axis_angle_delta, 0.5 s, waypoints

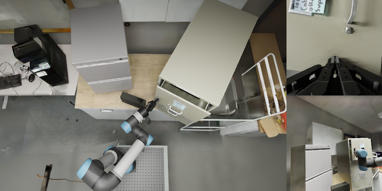R 452 -238 557, 66 -75 -3, -14 -9 -99, 1. Camera 120 -141 1720, 30 0 -95, 0 -100 0

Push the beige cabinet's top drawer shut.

position: 3.7 -2.2 -0.5; rotation: 0.62 0.77 0.14 0.5; gripper: 0.0
